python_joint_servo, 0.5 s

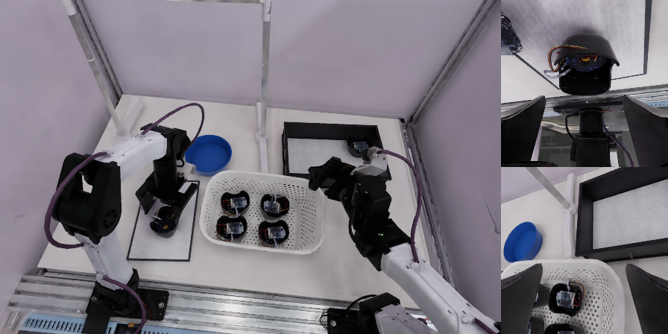R joints 23 56 31 12 10 29, 327 -180 210, 95 20 -24, 9 -90 -42, 86. L joints -13 104 73 -73 -2 3, 228 260 82, -22 6 -97, -27 -96 0, 86. Camera -128 1 874, 56 3 -83, 9 -100 3
right.servo_j([0.399, 0.984, 0.537, 0.202, 0.176, 0.507])
right.gripper.move(0.086)
left.servo_j([-0.226, 1.811, 1.280, -1.278, -0.034, 0.046])
left.gripper.move(0.086)

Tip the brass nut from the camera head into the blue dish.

left.servo_j([-0.227, 2.017, 1.320, -1.277, -0.042, 0.038])
